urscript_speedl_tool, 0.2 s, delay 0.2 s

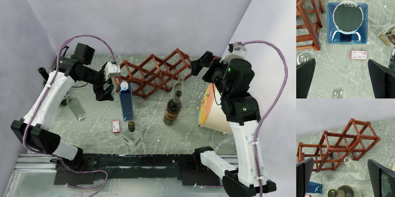R 239 517 474, -11 19 98, 94 33 5, 87. L -138 672 454, 72 68 14, 19 0 -98, 87. Camera 947, 3 85 52, 100 -4 0

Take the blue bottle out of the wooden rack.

speedl(in_tool([0.000, 0.000, 0.000, 0.00, 0.00, 0.00]), a=5) # right
rq_move(0) # right
speedl(in_tool([-0.001, 0.001, -0.002, 0.00, 0.00, 0.00]), a=5) # left
rq_move(0) # left
